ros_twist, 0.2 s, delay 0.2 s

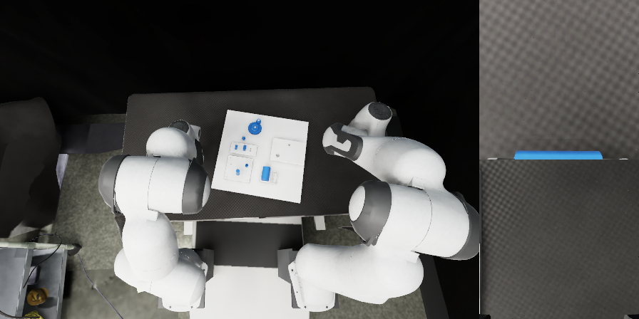R 450 -384 161, 0 0 -100, -18 -98 0, 76. L 445 232 56, 1 -1 -100, 98 -18 1, 49. Camera 48 29 1173, 32 0 -95, 0 -100 0

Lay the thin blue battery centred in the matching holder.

right_twist: {linear: {x: 0.000, y: 0.000, z: 0.000}, angular: {x: 0.00, y: 0.00, z: 0.00}}
right_gripper: {position: 0.077}
left_twist: {linear: {x: -0.032, y: -0.137, z: 0.017}, angular: {x: 0.00, y: 0.00, z: 0.00}}
left_gripper: {position: 0.004}
